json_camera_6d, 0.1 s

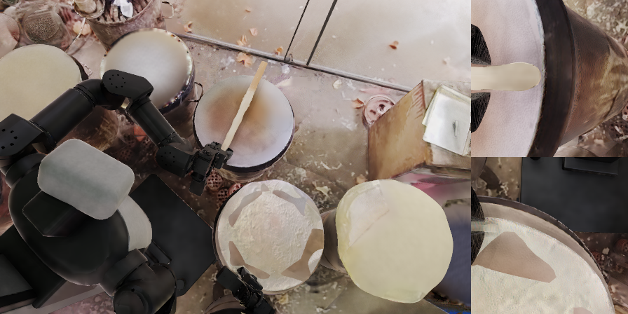R 7 412 1138, -22 -3 98, 65 -75 12, 9. L -43 -35 1224, 22 -23 95, -89 -44 10, 28. Camera 1262, 0 -25 -97
{"right": {"position": [0.007, 0.412, 1.138], "rotation": [-0.727, -0.663, -0.179, 0.652, -0.748, 0.122], "gripper": 0.009}, "left": {"position": [-0.043, -0.035, 1.224], "rotation": [-0.390, 0.870, 0.302, -0.894, -0.436, 0.102], "gripper": 0.028}}

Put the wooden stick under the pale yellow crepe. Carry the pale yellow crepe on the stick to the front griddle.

{"right": {"position": [0.007, 0.412, 1.138], "rotation": [-0.727, -0.663, -0.179, 0.652, -0.748, 0.120], "gripper": 0.000}, "left": {"position": [-0.051, -0.047, 1.219], "rotation": [-0.424, 0.848, 0.317, -0.869, -0.480, 0.120], "gripper": 0.000}}
